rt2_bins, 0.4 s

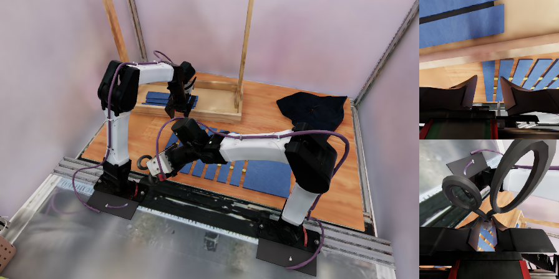R 60 153 147, -25 81 -53, 48 58 66, 26. L 361 205 52, 17 0 -98, 0 -100 0, 60. Camera -325 -133 810, 61 18 -77, 28 -96 0

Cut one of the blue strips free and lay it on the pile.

0 116 132 124 130 126 130 255 129 128 117 127 124 128 105
